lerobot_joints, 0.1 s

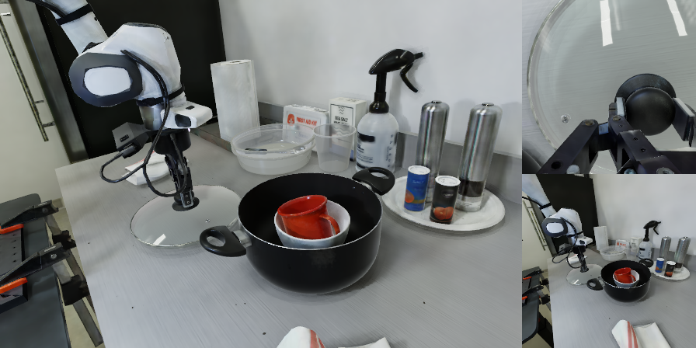R joints 3 22 -11 -143 12 165 -9, 454 -82 67, 0 0 -100, 18 98 0, 46. Camera 257 -673 390, 51 74 -43, 79 -60 -10
{"j1.pos": 2.6, "j2.pos": 21.9, "j3.pos": -11.3, "j4.pos": -143.1, "j5.pos": 11.8, "j6.pos": 164.9, "j7.pos": -8.8, "grip.pos": 52}

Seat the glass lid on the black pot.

{"j1.pos": 6.9, "j2.pos": 7.4, "j3.pos": -18.1, "j4.pos": -144.7, "j5.pos": 2.6, "j6.pos": 152.3, "j7.pos": -2.9, "grip.pos": 6}
